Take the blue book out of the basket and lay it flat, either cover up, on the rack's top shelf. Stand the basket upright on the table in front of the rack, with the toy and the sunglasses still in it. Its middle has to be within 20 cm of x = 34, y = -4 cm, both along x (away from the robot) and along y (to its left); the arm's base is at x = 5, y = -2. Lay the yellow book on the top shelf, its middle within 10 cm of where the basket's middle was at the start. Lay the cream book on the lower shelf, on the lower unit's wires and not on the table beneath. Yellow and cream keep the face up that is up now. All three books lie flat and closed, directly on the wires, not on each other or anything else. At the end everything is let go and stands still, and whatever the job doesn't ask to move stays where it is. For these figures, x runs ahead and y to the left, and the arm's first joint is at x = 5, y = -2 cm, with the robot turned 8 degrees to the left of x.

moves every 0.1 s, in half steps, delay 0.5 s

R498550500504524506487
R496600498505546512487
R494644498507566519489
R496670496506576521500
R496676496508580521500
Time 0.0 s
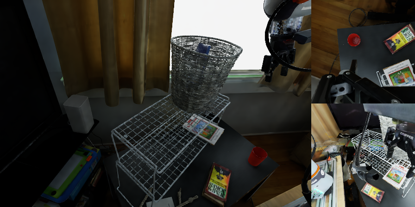C537 R620573392520596480411510455088e607467294

R496674496508582521500
R495668492508584521500
R495664486506584521500
R496658476505582518500
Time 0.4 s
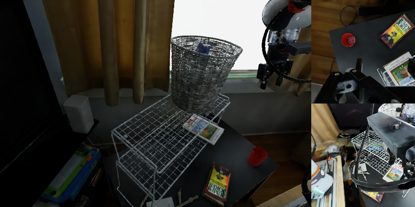C537 R619589392508597479402504479075e607469300

R497656466503582518500
R496650454499578518500
R494644445499574518500
R495638437497570518500
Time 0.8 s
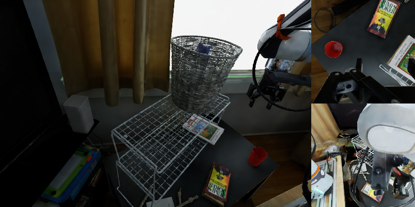C537 R617614391489598484402492519075e607473313

R495632431495568518500
R492626427495568518500
R488622427493568517500
R477614430491568515500
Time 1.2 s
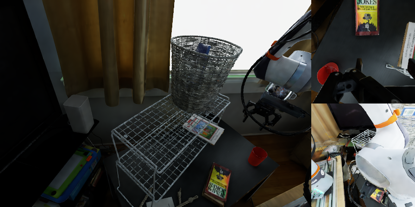C537 R616637385474596492420483557075e608480326

R469608435489570513500
R458596449489570509500
R449590460488570505500
R438578469486570501500
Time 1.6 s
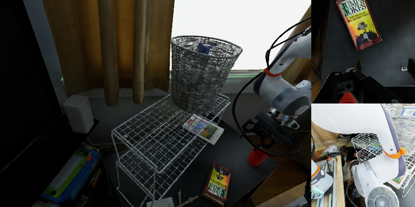C537 R614656374463593500447479582075e613490338

R432570475484570499500
R422562478480570496500
R415556479478570496500
R409552481476572494500
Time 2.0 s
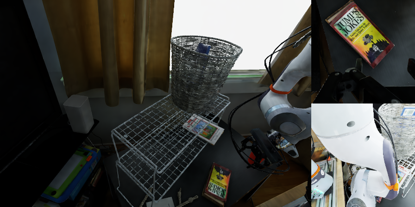C537 R608670364458590509482482597075e618500346

R405550478474574494500
R433538485478552496500
R463524491486532497500
R492512499492516497500
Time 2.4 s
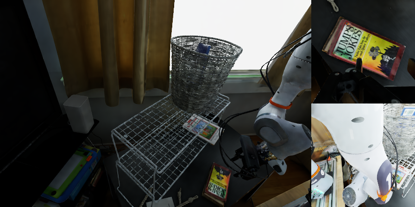C537 R596679360462591517520490598075e616509352

R510504503494512496500
R514502503496508496500
R512500501496506498500
R508500501
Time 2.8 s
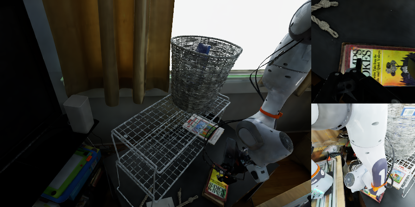C537 R583685357468593517545499589075e608514356

R504500500
hold
hold
R496500498
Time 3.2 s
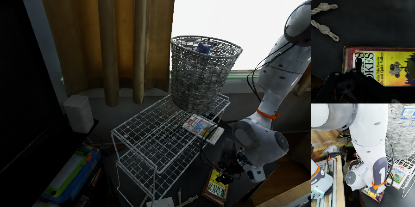C537 R584685357469594517548500588075e607516356

R496500498
R496500498
R496500500
hold
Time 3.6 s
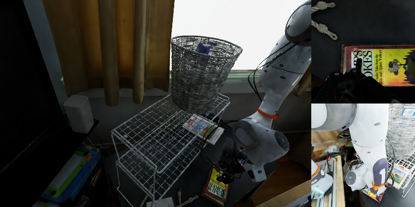C537 R585685357470594517549500587075e607516356

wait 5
R472522504504500504500
R443544508505500508500
R419564512509500513500
R405578513509500515500
R415584509509498513500
R433586511507500511500e444588520
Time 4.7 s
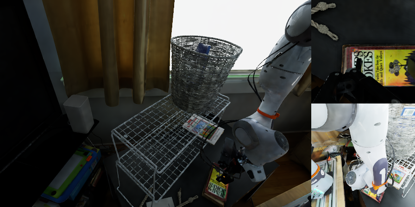C537 R584686357470594517549500587075e607517357

R459580511506500506500e451578514
R479574510
R493568509
R501564510
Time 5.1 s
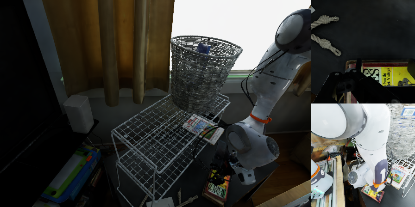C537 R572693359463591520549501587075e603524359

R505554508
R507546509
R506530506e472524500
R506518506e472512498
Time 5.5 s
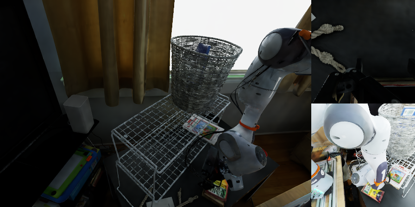C537 R565704359460589520548502588075e599535362

R504510504
R502504504
R504502504
R506502504
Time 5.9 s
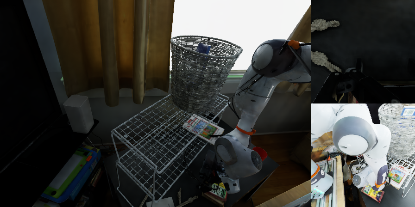C537 R566710360461590521549502587075e597541362

R504500502
hold
hold
R500498496
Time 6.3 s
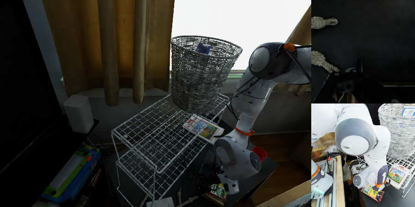C537 R565711360461590521549501587075e596542362

R500498496
R502498496
R500496496
R500496498
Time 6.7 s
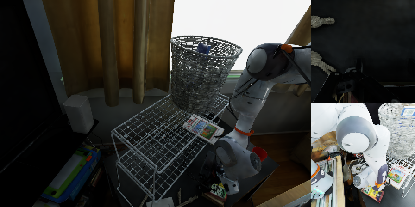C537 R566712361461589522549500587075e594542362

hold
hold
hold
hold
hold
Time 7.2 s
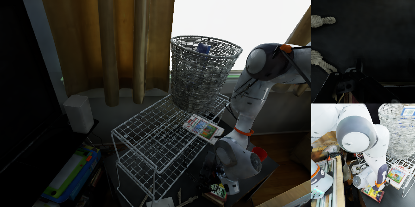C537 R566712360461589522549500587075e594542362

hold
hold
hold
hold
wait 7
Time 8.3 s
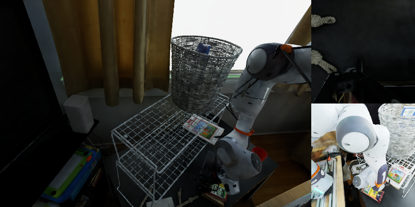C537 R566711360461589522549500587075e594542362

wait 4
R510502495
R521502488
R536502473500486500500
R547502462500472498500
R559502459500460496500
R563502459502456496500
R569502461502454494500
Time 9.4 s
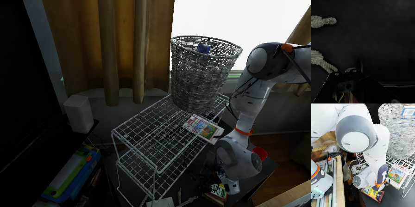C537 R566711360460589522549501587075e595542362

R573504464502452494500
R575504468503452492500
R576504472503454492500e496500500
R578504478503454492500
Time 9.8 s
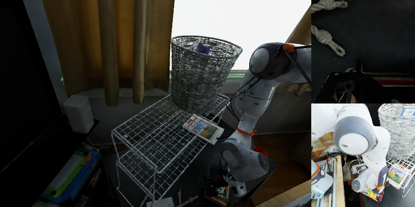C537 R572711354457589514535502594075e597542362

R580506482503454492500
R579506488503456492500
R579506492503458490500
R578506500503462490500
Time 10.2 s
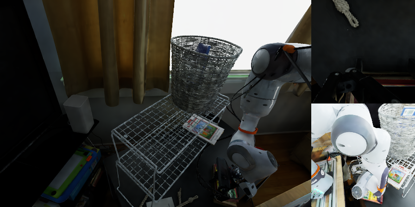C537 R580711349454589505513501599075e599541363

R578506504505464490500
R577508512505468490500
R577510516505472490500
R574510524505478492500
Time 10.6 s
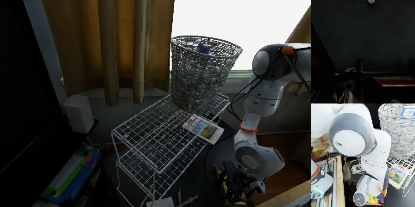C537 R589711346455589496493501600075e600541363

R574512528505482492500
R568514531505486492500
R564516533503490492500
R546516530502494494500
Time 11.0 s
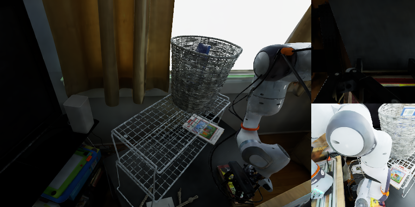C537 R598710345457590490479501598075e601541363

R530516522
R505486512503500492500
R489458507505500486500
R493416508508500473500
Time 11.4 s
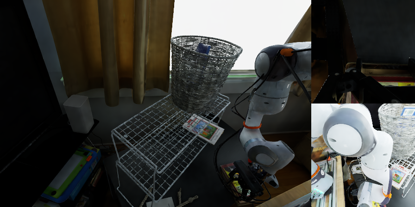C537 R606709347459591487471500596075e602540363

R497380510513498461500
R522386552516496453480
R545404594516496451480
R594440602516496455483
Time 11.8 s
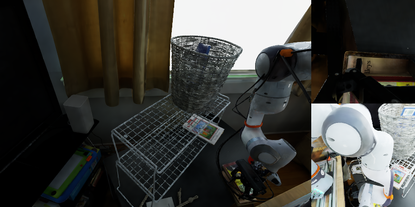C537 R608709348461591488471501596075e601537362

R637470593515500461492
R671498576512502469500
R685516565510502475500
R670550558507498483500
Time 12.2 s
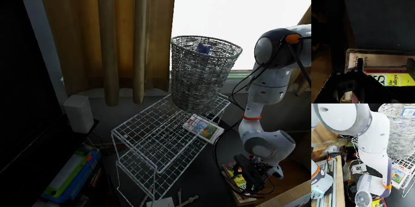C537 R610695352479597492470502596062e594527359

R648580554503496488500
R593614539502494494500
R546638528500494496500
R517616517500492496500
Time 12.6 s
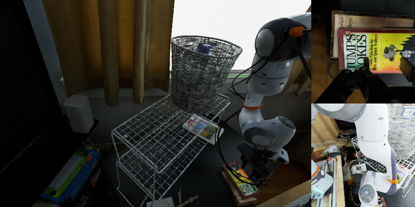C537 R629689364495600498472500596054e594523358

R505586516500492494500
R503554518502494494500
R506530525504496494500
R506516527504498494500
